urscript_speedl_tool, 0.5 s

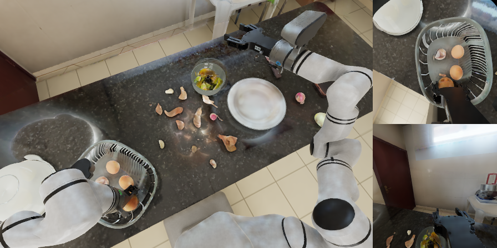R 150 412 456, -63 26 73, 76 1 65, 62. L -183 612 -23, -4 100 -6, 61 7 79, 60. Camera 645, 0 93 36, 100 0 0

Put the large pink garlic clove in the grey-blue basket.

speedl(in_tool([-0.027, 0.020, -0.027, -0.02, -0.10, 0.01]), a=5) # right
rq_move(0) # right
speedl(in_tool([0.002, -0.002, -0.041, 0.01, 0.00, 0.00]), a=5) # left
rq_move(0) # left
